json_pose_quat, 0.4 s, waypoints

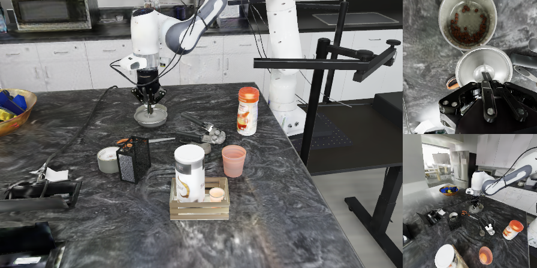R 576 161 111, 1 1 -100, -93 37 -1, 3. Camera 606 1318 685, -16 -85 -51, -98 19 -1
{"arm": {"position": [0.576, 0.161, 0.111], "rotation": [0.008, -0.560, 0.828, 0.002], "gripper": 0.003}}

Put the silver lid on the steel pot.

{"arm": {"position": [0.581, 0.119, 0.126], "rotation": [0.001, -0.659, 0.752, 0.000], "gripper": 0.000}}
